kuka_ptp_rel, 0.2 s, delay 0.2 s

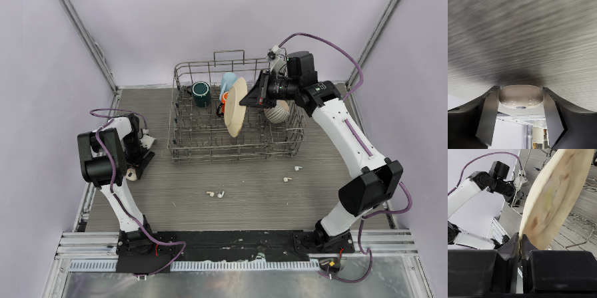R joints 22 93 99 -37 -36 35, 355 -40 339, 42 81 -42, 34 -57 -75, 4. L joints 11 114 74 -59 -7 33, 277 397 18, -17 9 -98, -41 -91 -2, 54. Camera -172 10 941, 51 2 -86, -1 -100 -3

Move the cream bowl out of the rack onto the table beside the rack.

R: PTP_REL {A1 -0.08, A2 0.11, A3 0.02, A4 -0.03, A5 -0.24, A6 -0.18}
R: GRIP(0.0)
L: PTP_REL {A1 -0.04, A2 -0.05, A3 0.22, A4 -0.28, A5 -0.08, A6 -0.18}
L: GRIP(67.6)
